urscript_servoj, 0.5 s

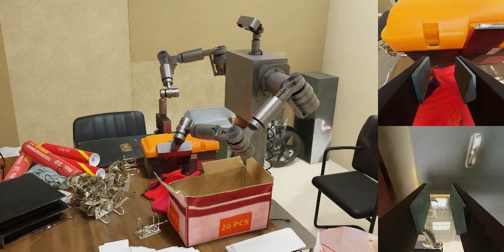R joints -16 60 140 98 63 -47 -96, 364 -330 77, -1 0 -100, 0 -100 0, 26. L joints -140 -84 166 -66 -94 46 61, 435 19 154, -10 -78 -62, -99 12 0, 33. Camera 942 1680 934, -32 -88 -34, -94 34 0
servoj([-0.2777, 1.0449, 2.4501, 1.7119, 1.1078, -0.8251, -1.6838]) # right
rq_move(175) # right
servoj([-2.4372, -1.4701, 2.8933, -1.1486, -1.6364, 0.8012, 1.0560]) # left
rq_move(154) # left

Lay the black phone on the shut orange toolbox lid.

servoj([-0.2951, 1.0494, 2.4475, 1.6975, 1.0929, -0.8180, -1.6777]) # right
rq_move(109) # right
rq_move(153) # left
